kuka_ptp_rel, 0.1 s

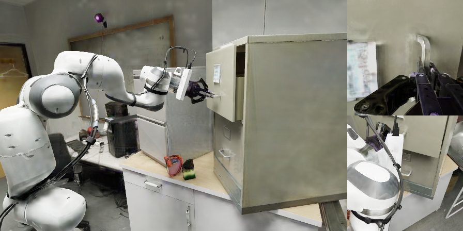R joints 15 -4 -27 -105 -73 143 -8, 679 -236 535, 62 -70 -35, -24 26 -94, 11. Camera -170 -598 659, 80 55 -23, 56 -83 -5

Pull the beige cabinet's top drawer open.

PTP_REL {A1 0.35, A2 -2.53, A3 1.74, A4 -2.38, A5 -0.66, A6 -2.12, A7 0.82}
GRIP(0.0)
